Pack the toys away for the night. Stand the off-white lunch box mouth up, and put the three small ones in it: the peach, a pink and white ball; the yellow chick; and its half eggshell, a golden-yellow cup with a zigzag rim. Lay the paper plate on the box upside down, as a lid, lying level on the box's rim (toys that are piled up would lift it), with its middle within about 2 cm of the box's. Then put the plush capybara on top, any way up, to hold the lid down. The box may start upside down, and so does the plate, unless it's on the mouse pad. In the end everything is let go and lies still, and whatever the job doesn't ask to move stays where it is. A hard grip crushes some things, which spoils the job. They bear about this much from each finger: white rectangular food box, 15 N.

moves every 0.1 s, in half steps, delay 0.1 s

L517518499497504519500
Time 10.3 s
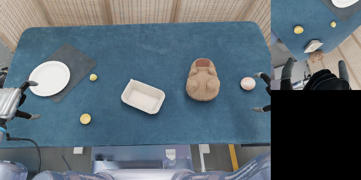C563 R602653324455579542504455589102e622581251 L406656318572561533485466593100e381583249

L535534499495508536500
L559544499493512539493
L561548497492512543493
L564548497490510542493
L565548498491510540500
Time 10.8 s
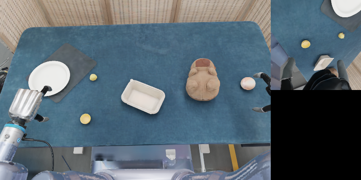C563 R602653324455579542504455589102e622581251 L415667318541588524508470595093e382590252

L565548498491512540495
L566550497490512542500
L568550498492510543494
L571550498491510540500
L568548498493510539495
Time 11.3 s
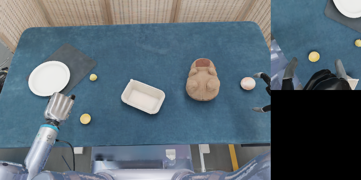C563 R602653324455579542504455589102e622581251 L428679318500599515529486595082e389607255

L564548500493510542500
L551544499494508537500
L544538498493506529500
L521520500497504516500
L510508501
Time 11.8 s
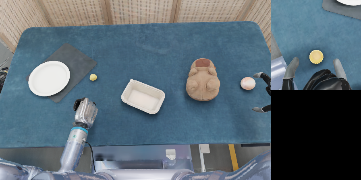C563 R602653324455579542504455589102e622581251 L440688317473596511538500593079e400623259

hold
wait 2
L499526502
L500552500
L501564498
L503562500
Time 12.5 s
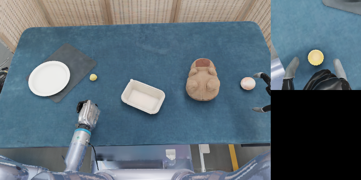C563 R602653324455579542504455589102e622581251 L439696317473596511537500593079e404626259

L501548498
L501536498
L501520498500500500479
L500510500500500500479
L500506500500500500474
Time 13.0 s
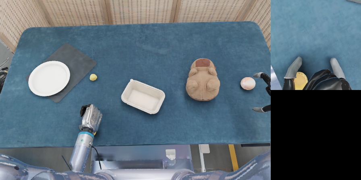C563 R602653324455579542504455589102e622581251 L440704318473595511537500593055e408630258

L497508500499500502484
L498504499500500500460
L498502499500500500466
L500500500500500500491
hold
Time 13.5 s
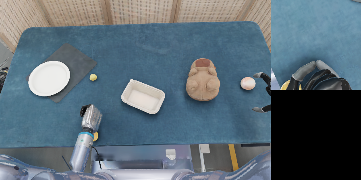C563 R602653324455579542504455589102e622581251 L440705318472595511538500593000e408630258

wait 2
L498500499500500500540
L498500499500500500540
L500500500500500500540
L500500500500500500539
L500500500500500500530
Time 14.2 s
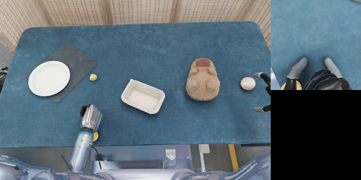C563 R602653324455579542504455589102e622581251 L439705317472595511538500593057e408630258

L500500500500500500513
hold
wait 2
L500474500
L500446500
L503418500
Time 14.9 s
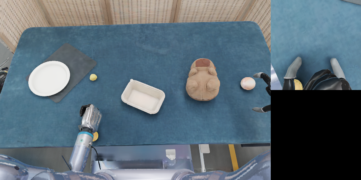C563 R602653324455579542504455589102e622581251 L439700317471595511538500592067e406628258

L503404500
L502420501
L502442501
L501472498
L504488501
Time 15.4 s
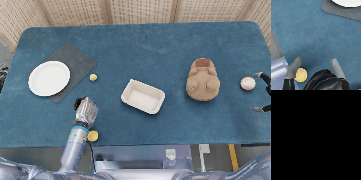C563 R602653324455579542504455589102e622581251 L439684317472595511538500593067e400623259

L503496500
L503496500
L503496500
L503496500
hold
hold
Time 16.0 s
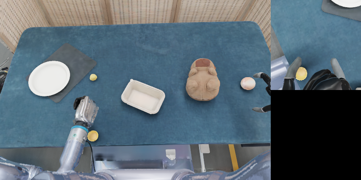C563 R602653324455579542504455589102e622581251 L439684317472595511537500593067e399622259

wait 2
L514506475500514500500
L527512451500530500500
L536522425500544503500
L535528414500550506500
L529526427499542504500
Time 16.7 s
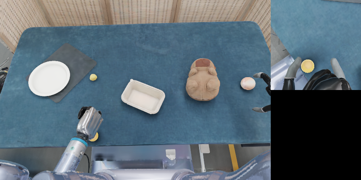C563 R602653324455579542504455589102e622581251 L447686304478596519561499579067e397619258

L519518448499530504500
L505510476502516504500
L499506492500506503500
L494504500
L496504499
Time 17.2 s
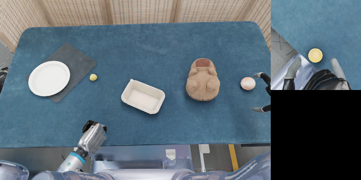C563 R602653324455579542504455589102e622581251 L450688298479595521571500571067e395618258

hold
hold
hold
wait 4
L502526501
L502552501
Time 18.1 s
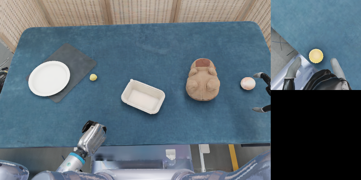C563 R602653324455579542504455589102e622581251 L450690298479595521571500571067e396619258

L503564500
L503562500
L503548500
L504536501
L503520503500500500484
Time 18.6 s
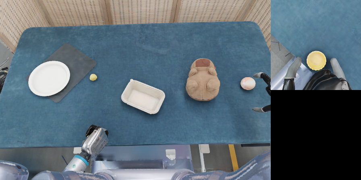C563 R602653324455579542504455589102e622581251 L450704298479595521571500571067e401624256

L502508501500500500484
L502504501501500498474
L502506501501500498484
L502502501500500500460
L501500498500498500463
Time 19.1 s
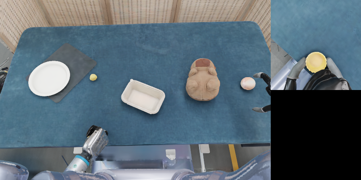C563 R602653324455579542504455589102e622581251 L450705298479595522571500570043e402626256

L501500498500498500463
L503502500498498499463
hold
hold
hold
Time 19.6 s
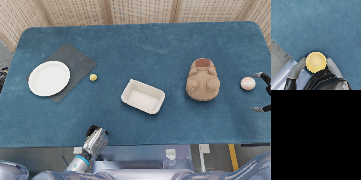C563 R602653324455579542504455589102e622581251 L449705299478595522570500571043e402625256

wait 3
L503472497
L503444497
L517422517500504497490
L529418533501508498490
L558442564501514498490
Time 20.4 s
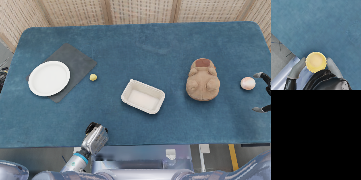C563 R602653324455579542504455589102e622581251 L452693301478595522573501569043e399620261

L581472587500518497490
L593484600500522497490
L596484597500524497490
L596484597500524497490
L593484600501522498490
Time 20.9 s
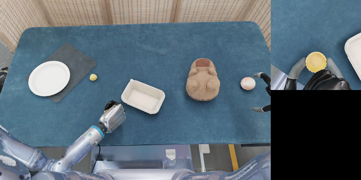C563 R602653324455579542504455589102e622581251 L474689323484596524584500555043e405615281

L588488603504522501490
L588488603504524501490
L577498591503520503490
L564506582505516504490
L537534546503510503490
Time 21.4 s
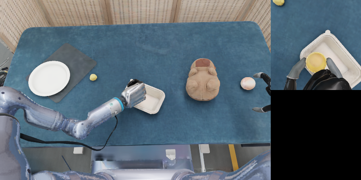C563 R602653324455579542504455589102e622581251 L493688346488596526592500540043e417610296

L517552520504506501490
L504556501
L502546501
L502536501
L499532502
